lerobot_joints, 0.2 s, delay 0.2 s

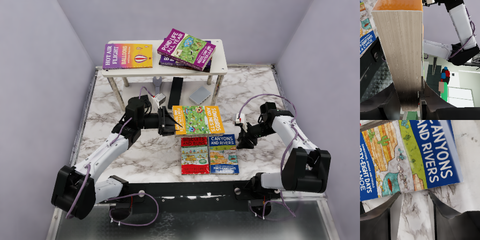R joints -7 78 50 -64 -43 -78, 204 -238 91, 4 68 -73, 95 -25 -18, 38. L joints -26 68 42 9 57 -71, 203 36 251, 11 -98 -17, -5 -18 98, 21. Camera -146 52 945, 49 -2 -87, -3 -100 0
{"right_j1.pos": -6.8, "right_j2.pos": 77.9, "right_j3.pos": 50.2, "right_j4.pos": -63.6, "right_j5.pos": -42.7, "right_j6.pos": -78.1, "right_grip.pos": 44, "left_j1.pos": -25.7, "left_j2.pos": 68.4, "left_j3.pos": 42.1, "left_j4.pos": 9.3, "left_j5.pos": 56.6, "left_j6.pos": -71.4, "left_grip.pos": 24}

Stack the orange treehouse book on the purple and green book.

{"right_j1.pos": -10.4, "right_j2.pos": 81.3, "right_j3.pos": 51.1, "right_j4.pos": -68.1, "right_j5.pos": -45.1, "right_j6.pos": -73.5, "right_grip.pos": 20, "left_j1.pos": -29.0, "left_j2.pos": 59.2, "left_j3.pos": 48.6, "left_j4.pos": 2.9, "left_j5.pos": 46.7, "left_j6.pos": -76.5, "left_grip.pos": 0}
